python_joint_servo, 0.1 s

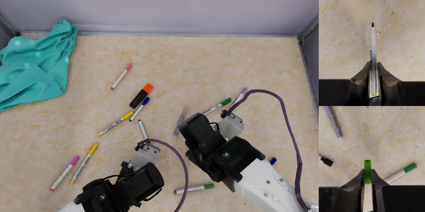R joints 38 90 65 -49 16 72, 270 -117 94, 36 -5 -93, -57 -80 -18, 11. L joints -58 89 55 -37 -14 -30, 182 59 62, 37 -15 -92, -42 -91 -2, 9. Camera 163 -17 747, 36 1 -93, 1 -100 -1
right.servo_j([0.658, 1.571, 1.132, -0.848, 0.286, 1.262])
right.gripper.move(0.011)
left.servo_j([-1.004, 1.546, 0.966, -0.650, -0.244, -0.529])
left.gripper.move(0.009)

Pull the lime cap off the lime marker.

right.servo_j([0.645, 1.678, 1.163, -1.017, 0.444, 1.539])
right.gripper.move(0.000)
left.servo_j([-0.972, 1.557, 0.864, -0.552, -0.280, -0.656])
left.gripper.move(0.000)
